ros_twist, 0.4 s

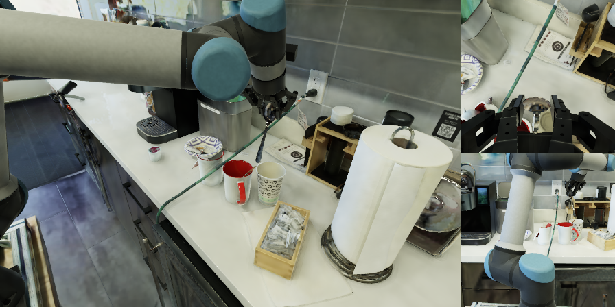R 718 -179 281, 45 24 -86, 43 -90 -2, 32. Camera 225 -577 555, 55 63 -55, 75 -66 1

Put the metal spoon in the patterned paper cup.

twist: {linear: {x: 0.027, y: -0.024, z: -0.024}, angular: {x: -0.06, y: -0.03, z: 0.04}}
gripper: {position: 0.000}
